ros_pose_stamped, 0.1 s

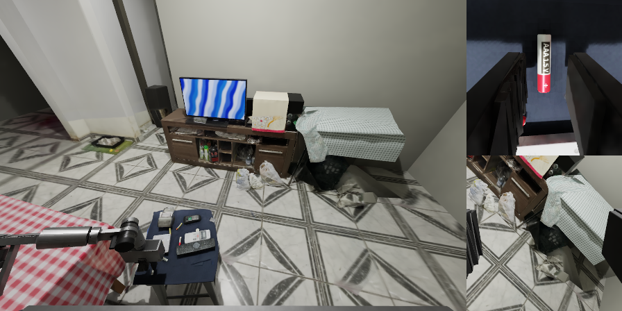R 350 -515 763, 88 1 -47, 31 -77 57, 72. L 365 369 27, -6 4 -100, -6 100 4, 23. Base. Camera 80 1 822, 81 1 -58, 0 -100 -1
right_pose: {position: {x: 0.3505, y: -0.5145, z: 0.7626}, orientation: {x: 0.804, y: 0.295, z: 0.486, w: 0.173}}
right_gripper: {position: 0.0719}
left_pose: {position: {x: 0.3646, y: 0.3694, z: 0.0265}, orientation: {x: 0.030, y: -0.999, z: -0.021, w: 0.031}}
left_gripper: {position: 0.0231}
base: {forward: 0.0000, left: 0.0000, turn_left: 0.000}

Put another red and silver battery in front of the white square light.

right_pose: {position: {x: 0.3503, y: -0.5146, z: 0.7627}, orientation: {x: 0.804, y: 0.296, z: 0.486, w: 0.173}}
left_pose: {position: {x: 0.3705, y: 0.3664, z: 0.0279}, orientation: {x: 0.029, y: -0.999, z: -0.021, w: 0.026}}
left_gripper: {position: 0.0232}
base: {forward: -0.0002, left: 0.0003, turn_left: 0.000}
